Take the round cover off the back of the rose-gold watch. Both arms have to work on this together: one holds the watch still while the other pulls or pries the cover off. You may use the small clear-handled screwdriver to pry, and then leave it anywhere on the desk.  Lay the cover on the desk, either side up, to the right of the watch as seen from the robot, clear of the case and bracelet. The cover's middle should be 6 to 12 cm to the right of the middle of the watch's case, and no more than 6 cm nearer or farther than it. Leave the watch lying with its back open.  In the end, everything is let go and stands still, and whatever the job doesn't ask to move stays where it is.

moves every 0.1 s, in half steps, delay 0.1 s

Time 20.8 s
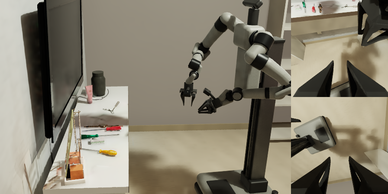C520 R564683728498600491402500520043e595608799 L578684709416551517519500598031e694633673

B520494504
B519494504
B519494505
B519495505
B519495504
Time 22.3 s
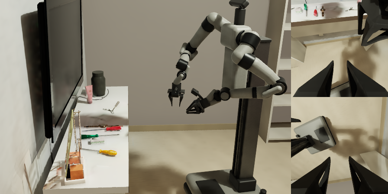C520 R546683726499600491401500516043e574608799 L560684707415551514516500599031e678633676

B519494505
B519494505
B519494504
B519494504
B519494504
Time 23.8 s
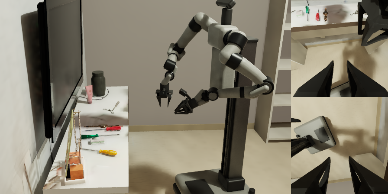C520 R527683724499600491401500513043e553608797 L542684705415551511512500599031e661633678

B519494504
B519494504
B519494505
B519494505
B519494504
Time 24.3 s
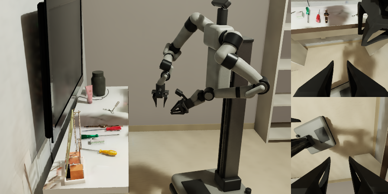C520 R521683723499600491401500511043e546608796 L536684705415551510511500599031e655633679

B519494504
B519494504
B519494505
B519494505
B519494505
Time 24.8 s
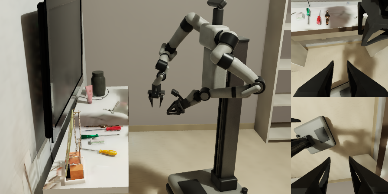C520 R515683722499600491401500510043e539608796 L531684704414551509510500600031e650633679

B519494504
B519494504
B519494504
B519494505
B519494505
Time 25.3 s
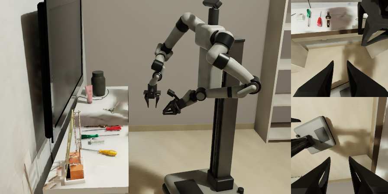C520 R509683721499600491400500509043e532608795 L525684703414551508509500600031e644633680

B519494505
B519494504
B519494504
B519494504
B519494504
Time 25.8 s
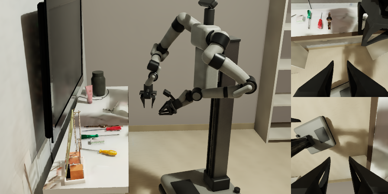C520 R503683720499600491400500508043e525608794 L519684702414551507508500600031e639633680

B519494505
B519494505
B518494504
B518494504
B519494504
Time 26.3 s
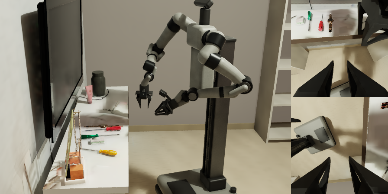C520 R497683719500600491400500507043e518608793 L513684701414551506506500600031e633633681

B519494505
B519494505
B519494505
B519494504
B519494504
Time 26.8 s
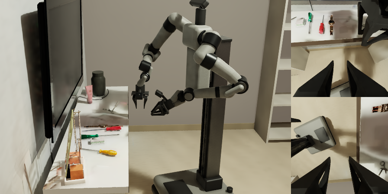C520 R491683717500600491400500505043e511608792 L507684700414551505505500600031e628633681

B519494504
B519494504
B519494505
B519494505
B519494505
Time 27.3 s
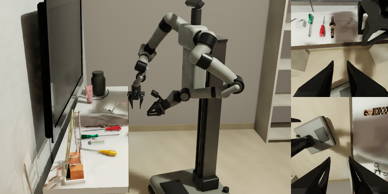C520 R485683716500600491400500504043e504608791 L501684699414551504504500600031e622633681

B519494504
B519494504
B519494504
B519494505
B519494505
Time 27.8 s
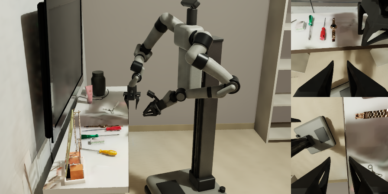C520 R479683714500600491400500503043e497608790 L495684697414551503503500600031e616633681

B519494504
B518494504
B518494504
B518494505
B519494505
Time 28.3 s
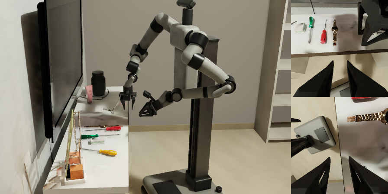C520 R473683713500600491400500502043e490608788 L490684696414551502502500600031e611633681

B519494505
B519494504
B519494504
B519494504
B519494505
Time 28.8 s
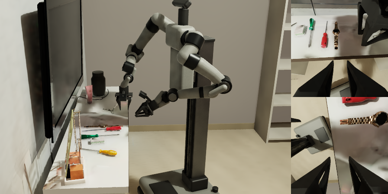C520 R467683711500600491400500501043e484608787 L484684695414551501501500600031e605633681

B519494505
B519494505
B519494504
B519494504
B519494504
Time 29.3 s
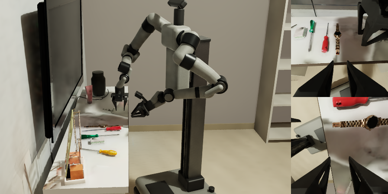C520 R461683709500600491400500500043e477608785 L478684693414551500499500600031e599633681

B519494505
B519494505
B519494504
B518494504
B518494504
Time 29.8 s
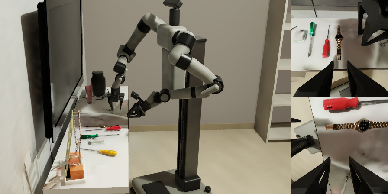C520 R455683708500600491400500498043e470608784 L472684692414551499498500600031e594633681

B518494504
B519494505
B514495503
B510497502
B505498501
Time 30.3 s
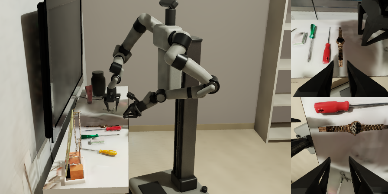C520 R449683706500600491400500497043e464608782 L467684690414551498497500600031e589633681

hold
hold
hold
R489510485502500501500 L487510501
R479518470504500500500 L474520501
R471522452506498500500 L461530500
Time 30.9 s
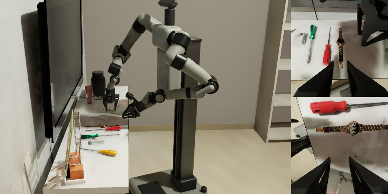C520 R447685705501600493400501498043e462608780 L465685690414551497497500600031e587634681

R470520445506498502500 L459528501501500503500
R473518449506498502500 L463524503
R487508467e491484458 L478512502
R491506475e492482467 L482510502
R485506479502498501500 L481514503
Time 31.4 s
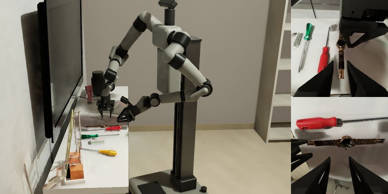C520 R442690696501600497400501497043e460607766 L458691690414550497496499600031e580638683

R482508480 L481516503
R492506477502498501500 L484510502e488510521
R495506481 L486508503e491508524
R493506484 L490510505
R492506486502498501500 L493516502
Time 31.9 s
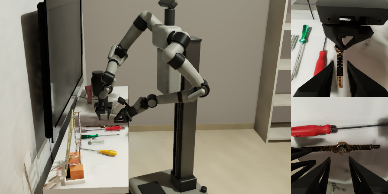C520 R439692692500600499400500497043e459605759 L454692691413550498497498600031e576640686

R491506486 L491512501
R494504487 L489508500
R497500490 L494504500
Re497490490 L497502501e500502511
Re497490492 Le500502511
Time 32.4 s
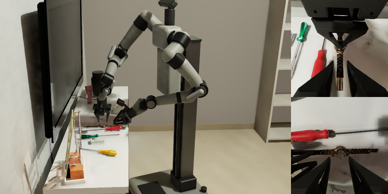C520 R438693690500600500400500497043e460604756 L453694691414550498496498600031e575641687

R496498499
R497498497 L502506501
hold
hold
hold
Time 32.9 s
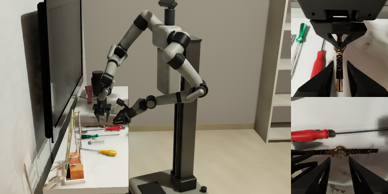C520 R438693690500600500400500497043e459603755 L452694691413550498497498600031e575641688

hold
hold
hold
hold
hold
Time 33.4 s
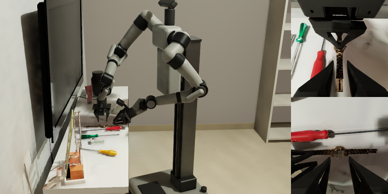C520 R437693690500600500400500496043e459603755 L452695691413550498497499600031e574641688

hold
R500504500503500499500 L496504499
R500506500 L493508497498498499500
R501506498 L491508496
R503508499 L488506497
R502514501501502498500 L488506497
R502512501 L492504499e494504515
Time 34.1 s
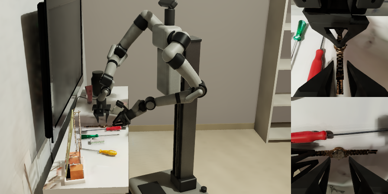C520 R436694690499600501400500497043e459603754 L452698691414551497496499600031e573642689

R505506498 L494500498e498504516
R505504498 L496500499
R504504500 L500504500
R502504501 L498508499
R504504501e498494495 L498508499
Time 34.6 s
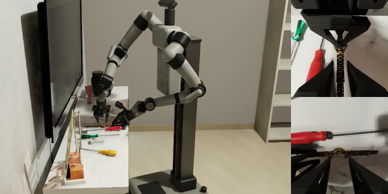C520 R437695689500600502400500497043e460603753 L451698690414551497496499600031e572642691

R504502501e498492495 L497506501
L500508500
R500500500500500500500 L500500500
R500500500
hold
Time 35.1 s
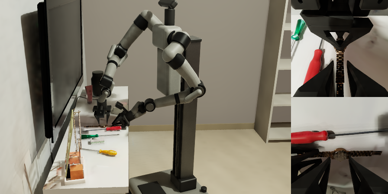C520 R438696690501600502400501497043e460603753 L451699691413550497496499600031e572642692

hold
L500500500500500500480
L500500500500500500480
L498500499499500502488
L500500500499500502495
L498498499499500502495
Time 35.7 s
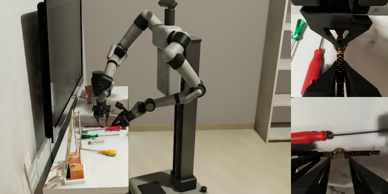C520 R437695690501600502400501497043e460602752 L451699691413550497496499600017e572642692

L500500500500500500495
L498500499500500500505
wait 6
R500502500
R500504500
R500506500
R502508501
R502508501
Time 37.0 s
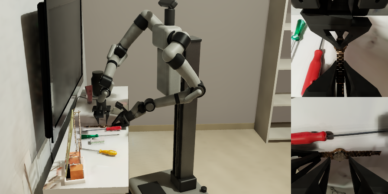C520 R437696690501600502400501498043e460602752 L450699690413550497496499600017e572643691

R502508501
R502508501
R502510501
R502510501
R501510503
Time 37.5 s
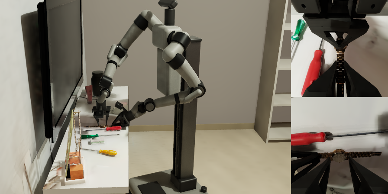C520 R437696689501600501400501498043e460602752 L450699690413550497496499600017e572643691

R503510503
R501510503
R502510501
R502510501
R504508501
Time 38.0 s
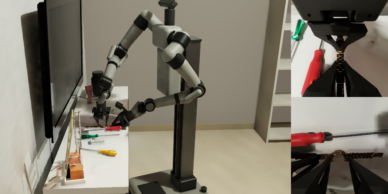C520 R437698690501600502400501498043e460603751 L450699690413550497496499600017e572643691

R502508501
R501508503
R501506503
R504506501
R504506501
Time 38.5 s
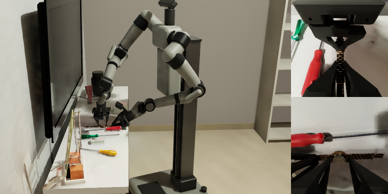C520 R437698690501600501400501498043e460603751 L450699690413550497496499600017e572643691

R504506501
R500500500
hold
R500498500
hold
R500498500500500500479
R502500501500500500479
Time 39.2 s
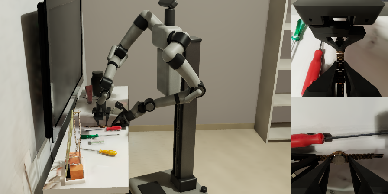C520 R437698689501600501400501497039e460603751 L450699690413550497496499600017e572643691

R501500503500500500488
R499500502500500500490
R500500500500500500490
R501500498500500500490
R500498500487500499490
